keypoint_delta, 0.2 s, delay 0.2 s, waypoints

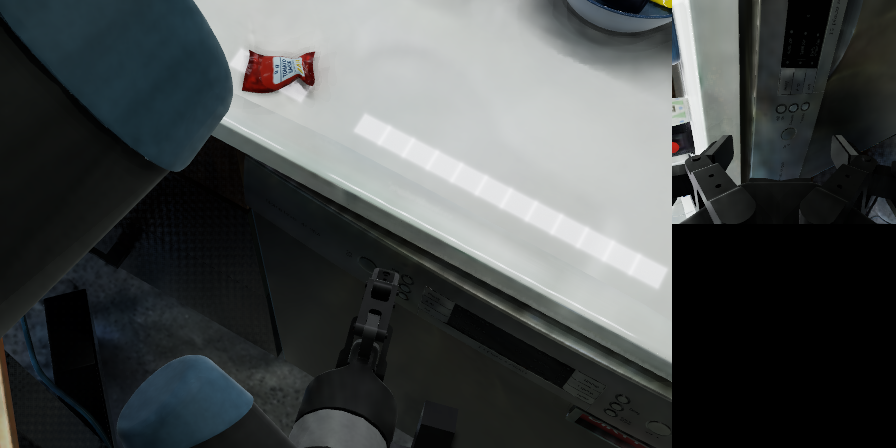R 34 858 273, 20 54 81, -17 84 -52, 85. Camera 811, 0 92 39, 100 0 0

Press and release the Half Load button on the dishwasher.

R490518501508485499513491508
